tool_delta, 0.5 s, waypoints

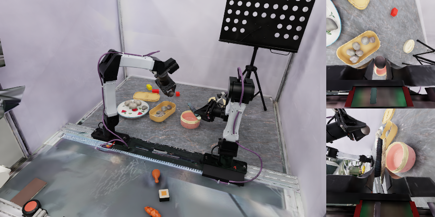R 195 713 1014, -80 17 58, 36 91 22, 32. L 43 658 1148, 14 80 58, 82 -42 38, 35. Camera 817, 0 56 83, 100 0 0

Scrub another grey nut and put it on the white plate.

R500500500500500500468 L427594439440539563465
